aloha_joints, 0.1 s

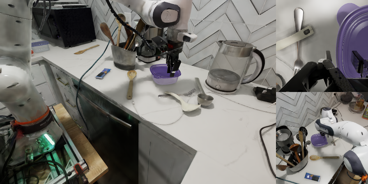R joints -9 20 -14 -97 5 117 9, 606 -238 83, -3 0 -100, 56 83 -2, 36. Camera 48 -600 413, 55 61 -58, 74 -67 0
[-0.152, 0.352, -0.252, -1.697, 0.091, 2.036, 0.153, 0.43]

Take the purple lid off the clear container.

[-0.155, 0.346, -0.245, -1.744, 0.101, 2.101, 0.120, 0.43]
